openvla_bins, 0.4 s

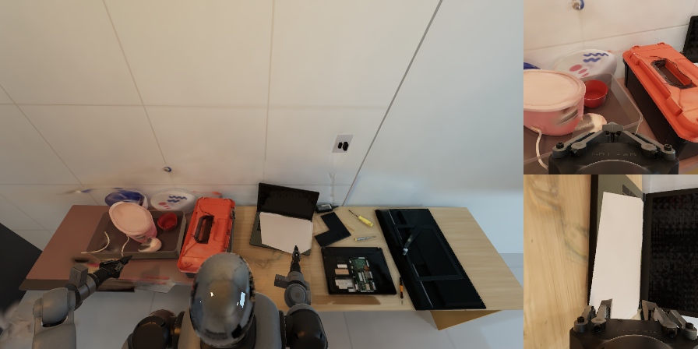R 172 390 1235, 13 -34 93, 11 -93 -35, 41. L -551 346 1013, 27 -18 95, 93 29 -21, 0. Camera 1269, 3 -67 -74

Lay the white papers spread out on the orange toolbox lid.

136 168 142 116 126 129 100 128 128 128 128 128 128 0
